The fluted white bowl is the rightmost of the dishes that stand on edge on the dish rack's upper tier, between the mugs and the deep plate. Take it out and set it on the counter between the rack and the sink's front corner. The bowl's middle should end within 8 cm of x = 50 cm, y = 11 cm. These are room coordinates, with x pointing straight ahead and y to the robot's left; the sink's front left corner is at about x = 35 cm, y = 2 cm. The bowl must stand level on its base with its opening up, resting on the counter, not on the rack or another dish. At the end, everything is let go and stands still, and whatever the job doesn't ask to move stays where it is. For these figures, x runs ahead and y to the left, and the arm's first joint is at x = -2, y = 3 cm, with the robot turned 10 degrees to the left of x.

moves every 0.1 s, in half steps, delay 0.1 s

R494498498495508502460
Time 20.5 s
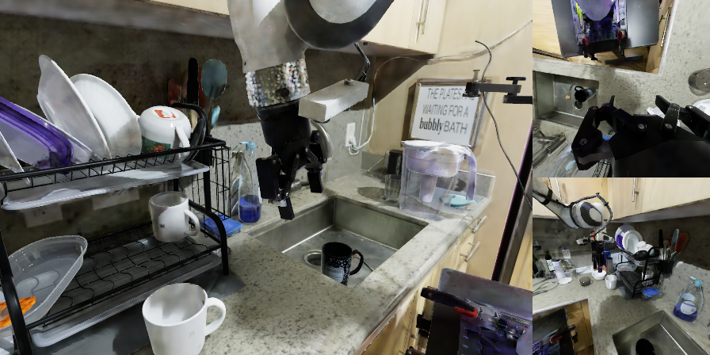C518 R517552369524597504441518421089e611444347

R490498499491514507460
R475494498480532514460
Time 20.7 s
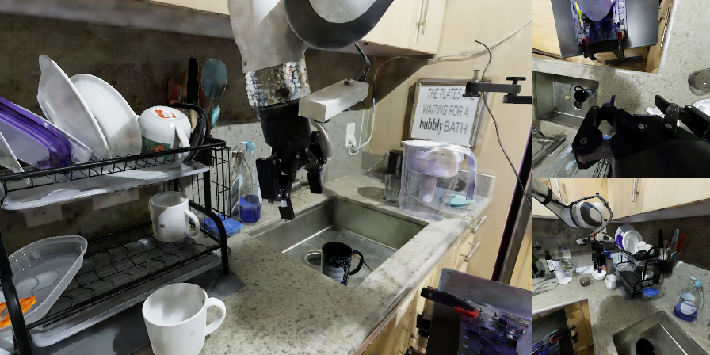C518 R517553368524597502440516422077e611444347

R464490500471546522466
R454484505464558525476
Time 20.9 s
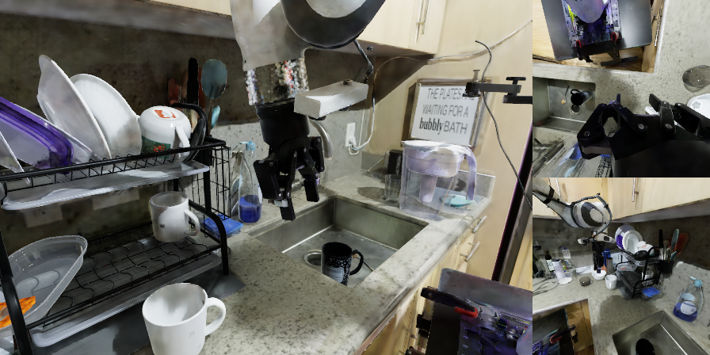C518 R515552367521598496434511425062e611444348

R448480509460566528485
R444476510458570528495
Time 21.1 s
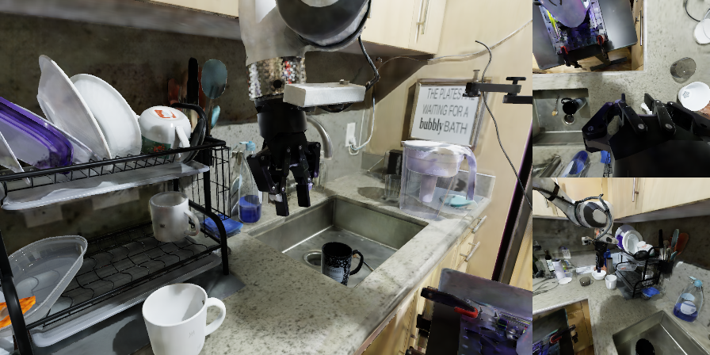C518 R512552367513598483424499435045e612444349

R442474509459570526500
R440470513457572525500
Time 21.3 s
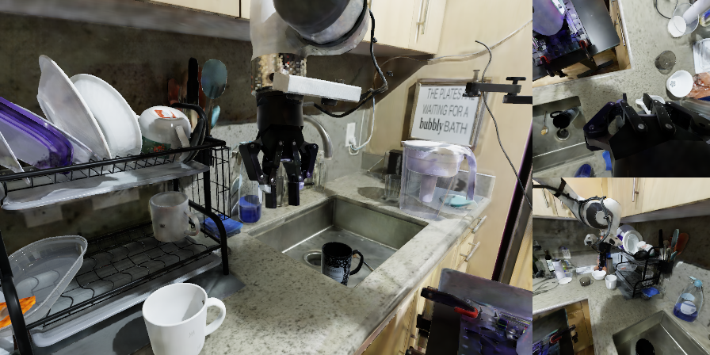C518 R507550368502596471414486450043e612444350

R438468514458572523500
R436464520456572523500
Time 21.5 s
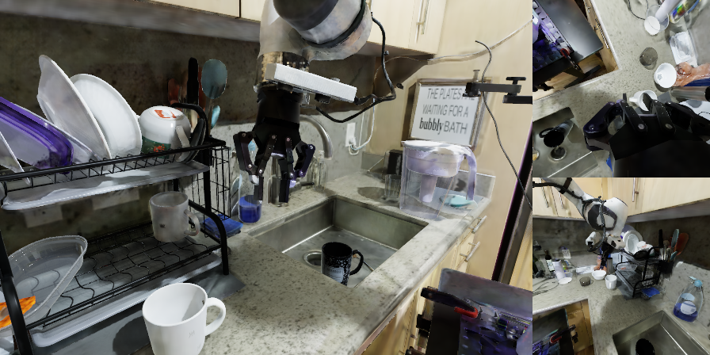C518 R502548369489591461408476468043e612444351

R434462524455572520500
R432460531453572519500
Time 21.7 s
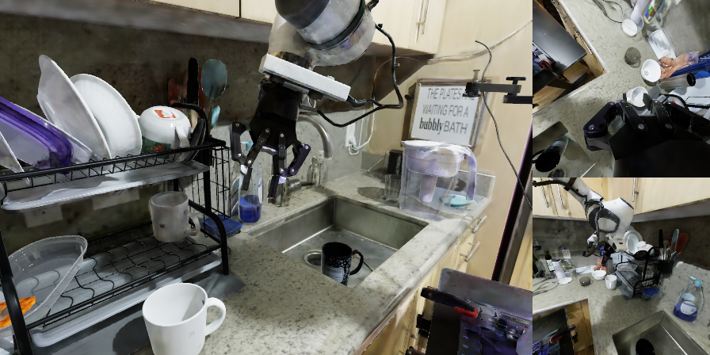C518 R496545370476585453406467489043e612444351

R428458536453572519500
R425456544451572519500
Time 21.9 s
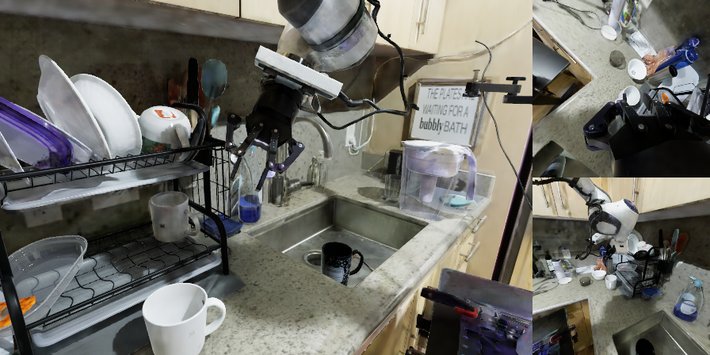C518 R491542372462577449408461510043e612444352

R424454548450570516500
R422450553448568516500
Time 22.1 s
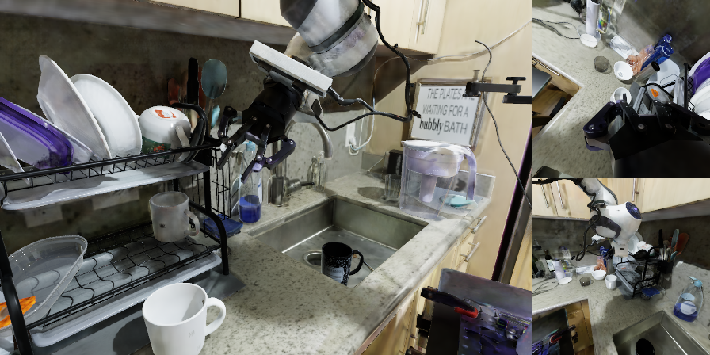C518 R483537375445565448417459536043e612444353

R419448556446568515500
R414446563446566515500
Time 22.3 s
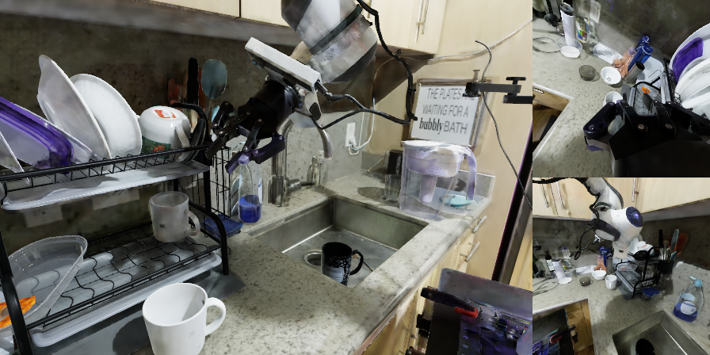C518 R479534378436558449424460551043e611445354

R410442568443566516500
R410442570444562514500
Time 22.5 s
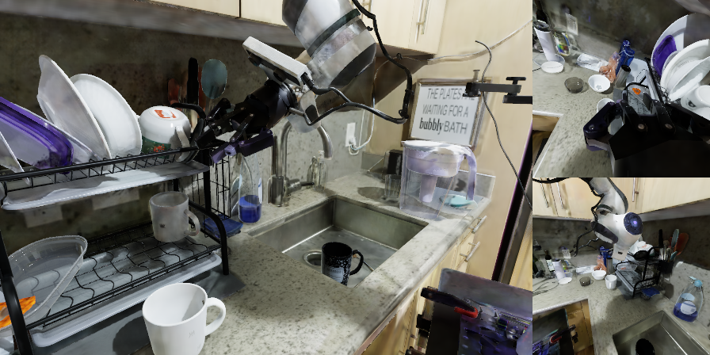C518 R473530382425547454436465568043e610445354

R410444568446556515500
R423456556456544510500
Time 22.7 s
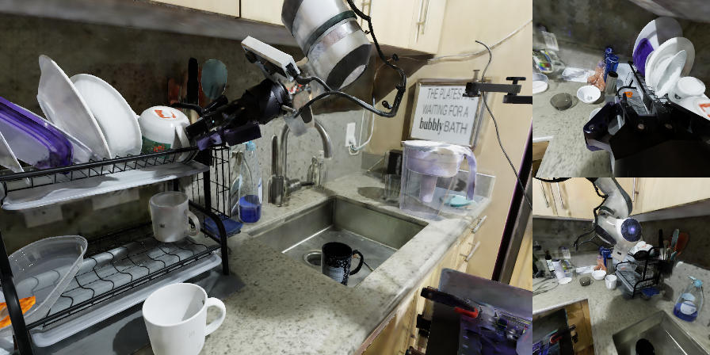C518 R467526387416537461450473582043e608445356

R436466543466534507500
R454480528478522503500
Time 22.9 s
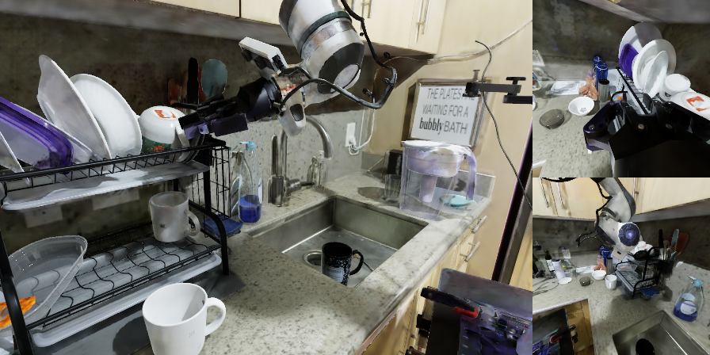C518 R463522391411530466460480589043e606446357

R471488517485512501500
R480492510492508499500
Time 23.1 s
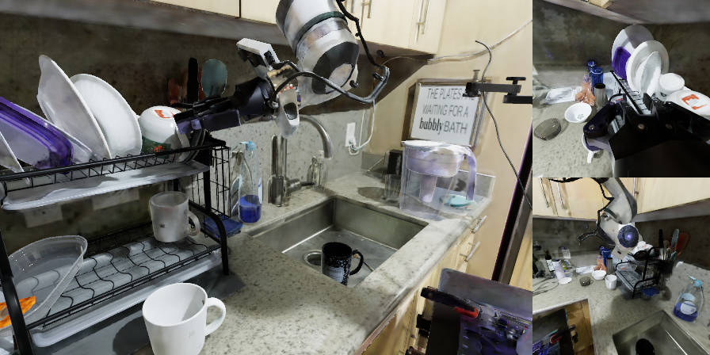C518 R460521393409528469464484592043e605446357

R485494507494506500500
R487492506496504501500
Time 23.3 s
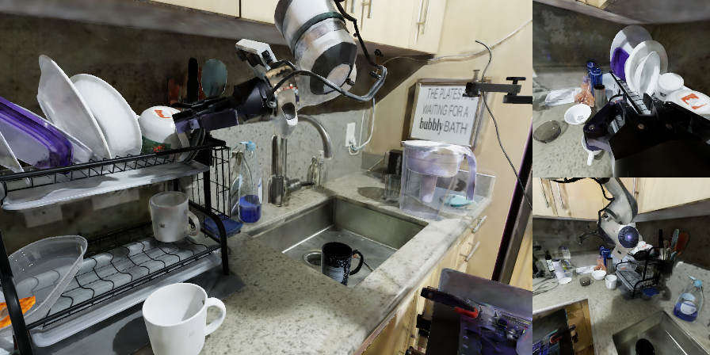C518 R459521393409527470465486593043e605446358

R488494504
R490496505
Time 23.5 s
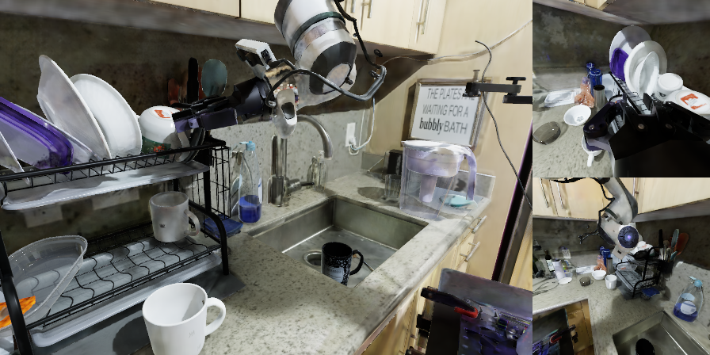C518 R459521393408527470466486593043e604446358

R492498504
R495500502
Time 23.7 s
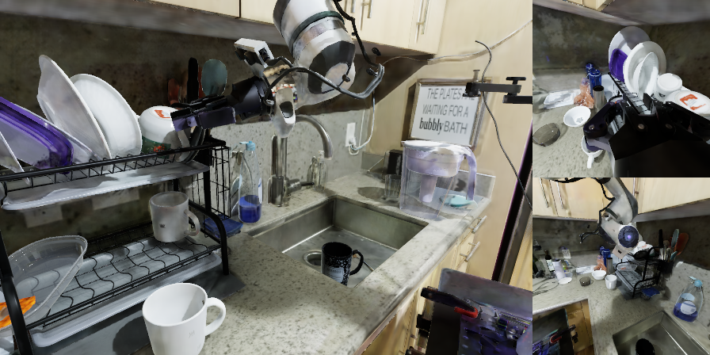C518 R458520393408527470466487593043e604446358

hold
hold
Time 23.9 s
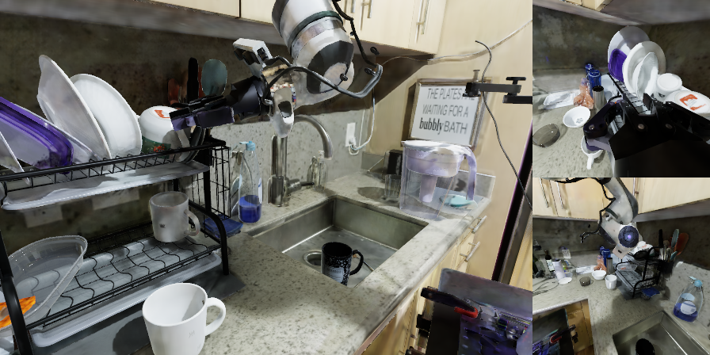C518 R458520394408527471466487593043e604446358

hold
hold
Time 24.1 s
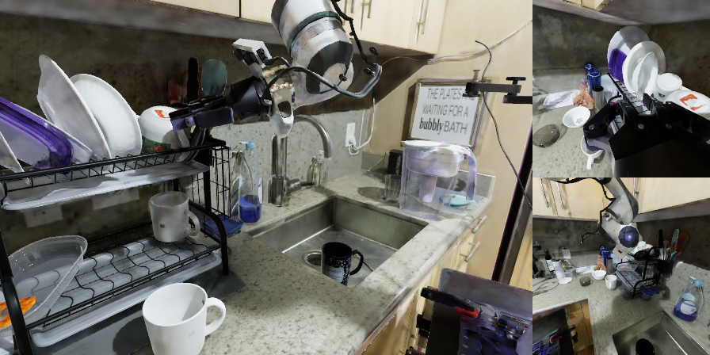C518 R458521394408527471466487593043e603446358

hold
R488498498500500500493
R475496500500500500493
R448498497498502499494
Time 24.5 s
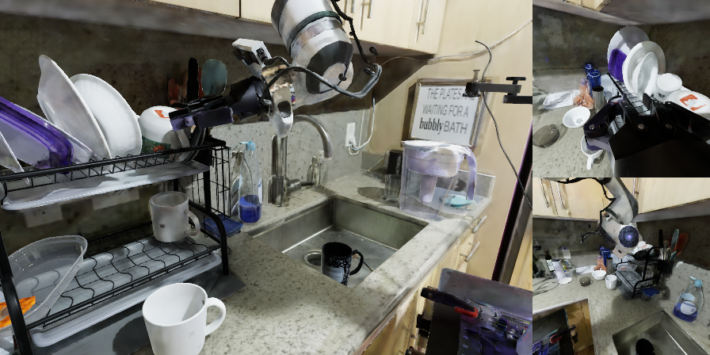C518 R457520394408527471467487593039e603447358

R427500498
R413506495
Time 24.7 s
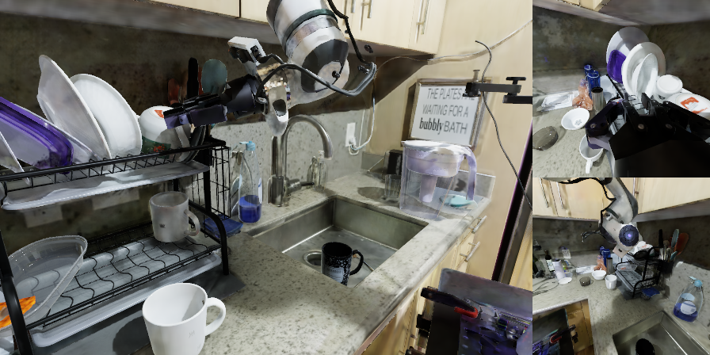C518 R454520393408527471467488594036e601447359

R407512493
R417514494
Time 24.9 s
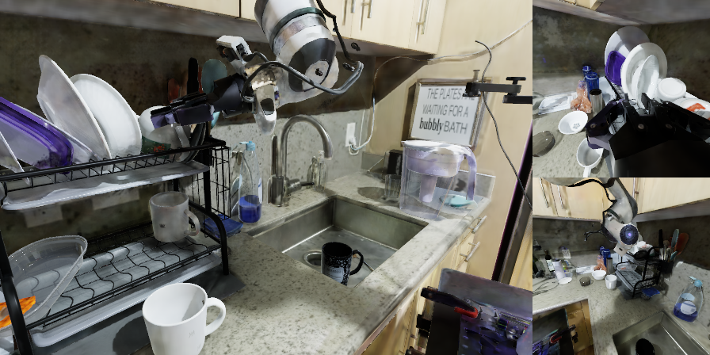C518 R448520392408527471467488594036e598448360

R429514496
R447512500
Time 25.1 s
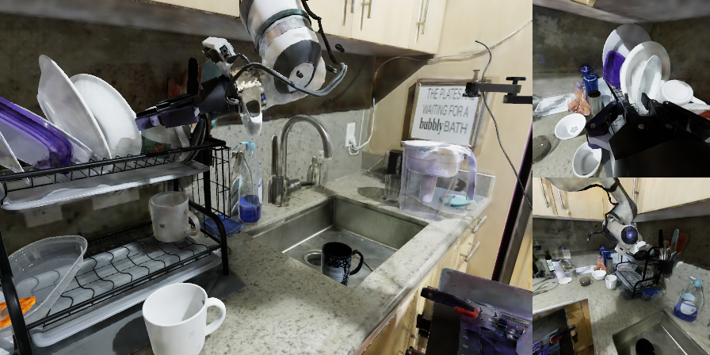C518 R442521391408527471467488594036e593450362

R461508503
R475504504
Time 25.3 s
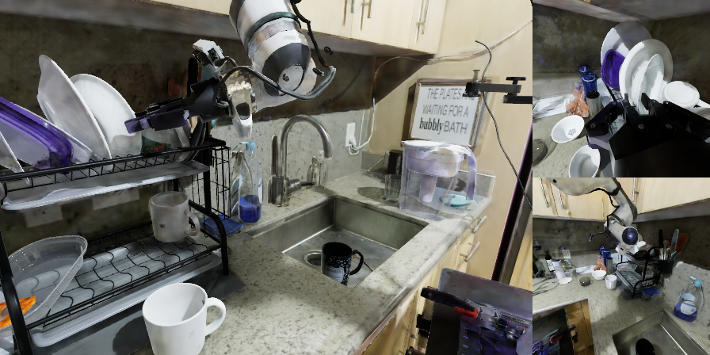C518 R438522390408527471467488594036e590452363

R486500504
R492498504500500500465
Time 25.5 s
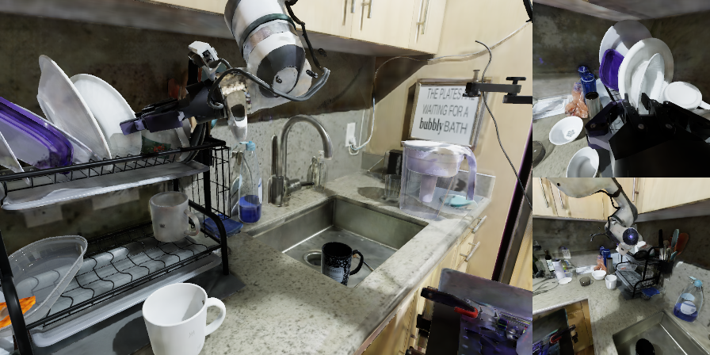C518 R437522391408527471467488594036e589453363

R497498503500500500465
R499500502500500500467
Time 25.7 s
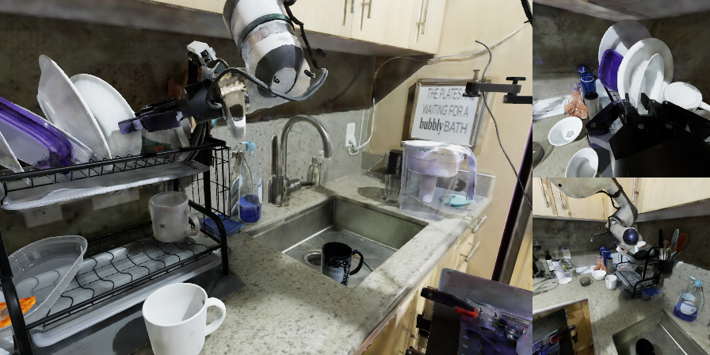C518 R436522391408527471467488594029e588453364

R500502500500500500477
R500502500500500500487
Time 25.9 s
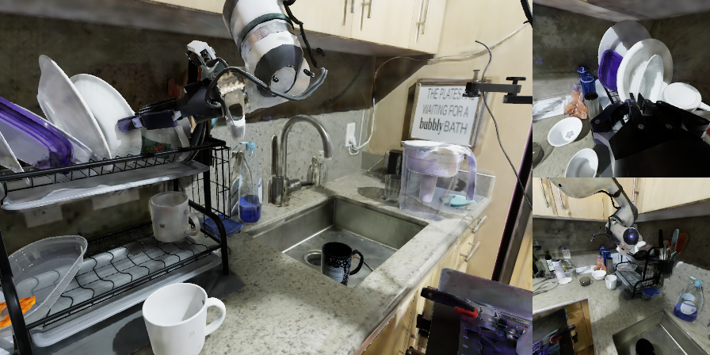C518 R436522391408527471467488594009e588453364

R502502501500500500492
R504502501500500500492
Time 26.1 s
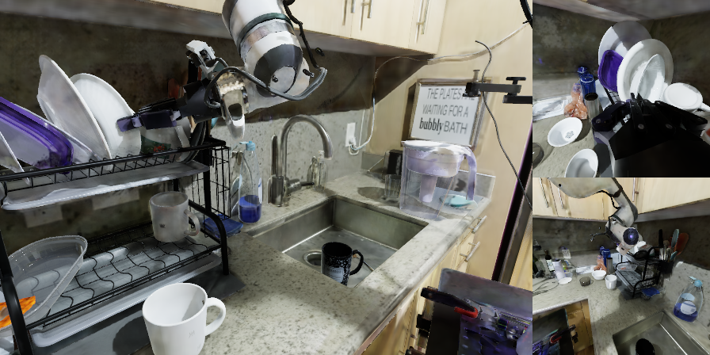C518 R436522391408527471467488594009e588453364

R504502501500500500492
R504502501
R504502501
R504502501
R504502501
R504496499502500505492
R505488498505498510492
